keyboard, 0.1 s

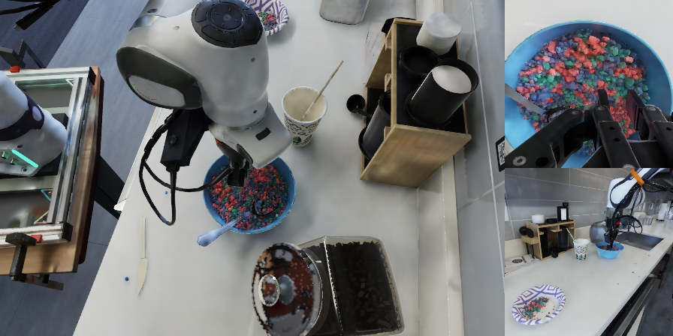R -27 576 280, 1 100 0, 11 0 99, 24. Camera 651, -1 90 45, 100 1 0

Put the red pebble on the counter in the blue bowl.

> z5
